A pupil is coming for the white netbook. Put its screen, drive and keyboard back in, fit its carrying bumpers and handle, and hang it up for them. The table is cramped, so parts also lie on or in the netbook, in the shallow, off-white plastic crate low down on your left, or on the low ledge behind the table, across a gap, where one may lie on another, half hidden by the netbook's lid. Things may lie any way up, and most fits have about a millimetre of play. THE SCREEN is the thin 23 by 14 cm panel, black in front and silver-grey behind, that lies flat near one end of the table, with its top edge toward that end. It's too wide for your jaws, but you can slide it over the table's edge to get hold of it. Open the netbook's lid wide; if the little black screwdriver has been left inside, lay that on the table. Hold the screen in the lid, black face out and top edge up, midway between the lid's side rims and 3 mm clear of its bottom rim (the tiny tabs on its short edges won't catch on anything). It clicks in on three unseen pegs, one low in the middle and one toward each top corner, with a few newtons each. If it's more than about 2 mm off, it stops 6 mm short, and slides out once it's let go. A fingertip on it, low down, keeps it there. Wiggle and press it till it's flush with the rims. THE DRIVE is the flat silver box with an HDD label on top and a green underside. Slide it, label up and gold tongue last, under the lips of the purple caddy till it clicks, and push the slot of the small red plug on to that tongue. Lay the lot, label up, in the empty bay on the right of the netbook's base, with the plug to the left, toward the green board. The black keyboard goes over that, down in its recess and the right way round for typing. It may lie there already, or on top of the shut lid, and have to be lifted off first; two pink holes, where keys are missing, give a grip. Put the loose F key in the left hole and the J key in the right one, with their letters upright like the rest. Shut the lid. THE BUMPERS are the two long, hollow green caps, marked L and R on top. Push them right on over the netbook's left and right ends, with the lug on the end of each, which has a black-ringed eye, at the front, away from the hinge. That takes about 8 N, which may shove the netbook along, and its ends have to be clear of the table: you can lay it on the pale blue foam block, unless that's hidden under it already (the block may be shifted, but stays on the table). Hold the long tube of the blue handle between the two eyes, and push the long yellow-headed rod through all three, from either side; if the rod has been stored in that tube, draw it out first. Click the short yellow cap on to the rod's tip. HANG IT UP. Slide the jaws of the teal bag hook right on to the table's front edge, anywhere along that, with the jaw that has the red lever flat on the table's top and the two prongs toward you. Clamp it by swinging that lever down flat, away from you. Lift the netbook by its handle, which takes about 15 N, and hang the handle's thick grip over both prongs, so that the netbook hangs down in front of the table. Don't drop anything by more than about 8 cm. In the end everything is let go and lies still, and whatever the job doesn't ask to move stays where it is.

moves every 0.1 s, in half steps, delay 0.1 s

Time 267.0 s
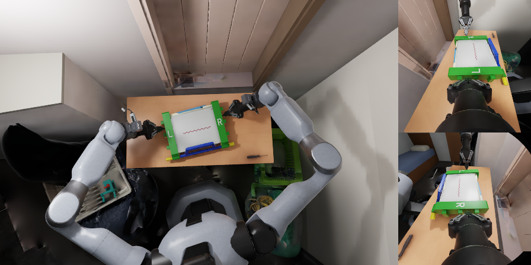C583 R527829312437576484476500597000e613736252 L457828297563576516523502403000e385727209

R490494500e496488501 L512498500
R488492500e496486501 L516494501
R484490499 L520490501
R484490499 L520490501
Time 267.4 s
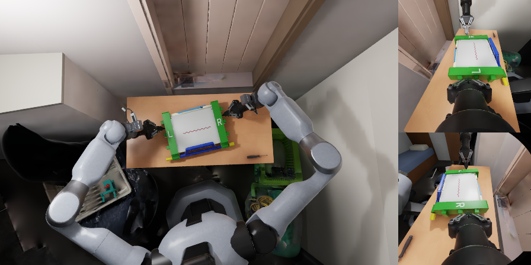C583 R527829312438577484476501597000e613735252 L457828297562577516524501403000e385726209

R484490499 L518492501
R492496501 L510498500
R502502502 L503504496
R509502506 L495502495
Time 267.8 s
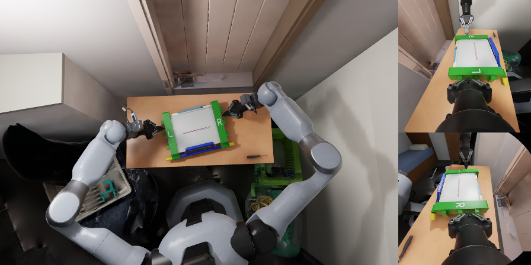C583 R527829312438577484476501597000e613735252 L457828297562577516524501403000e385726209

R517500507 L487502494
R515500507 L487504494
R511500508 L489506496
R505502505 L492506497
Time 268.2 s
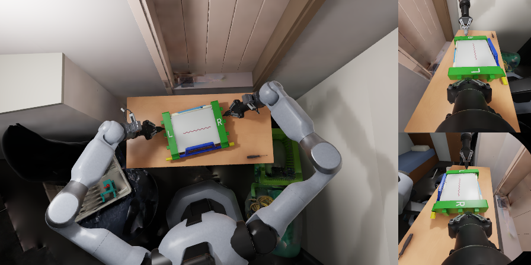C583 R528829312437576484475500597000e613735252 L457828296563576516523502403000e385727208

R505502505 L492506497
R505502505 L492506497
R505500505 L492506497
R504500503 L496504499
hold
